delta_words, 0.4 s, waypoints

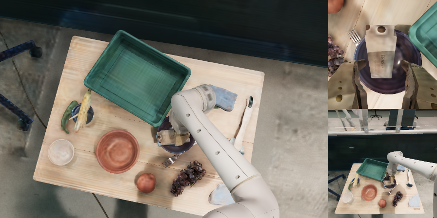R 45 1293 189, -21 96 -19, -24 13 96, 76. Camera 1407, 1 98 21, 100 -1 0

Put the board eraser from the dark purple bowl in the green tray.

R left 9 down 42 near 9 tipaway 0 close 1
